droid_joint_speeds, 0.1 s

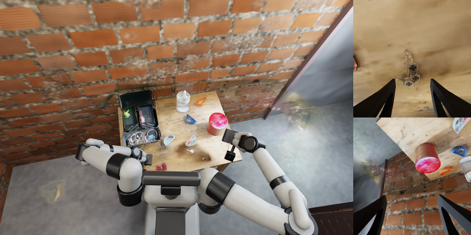R joints -79 119 -74 -144 -52 -34 -43, 287 -312 386, 47 -17 -87, 35 94 1, 69. L joints -56 52 -104 -102 -69 -11 -37, 258 187 24, 10 1 -99, 0 100 1, 47. Camera -134 -14 1267, 52 0 -85, 3 -100 1

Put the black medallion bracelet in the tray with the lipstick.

[-0.02, -0.01, -0.02, 0.01, -0.03, 0.00, 0.00, 0.22, 0.08, -0.01, 0.00, -0.01, -0.06, 0.16, 0.00, 0.46]
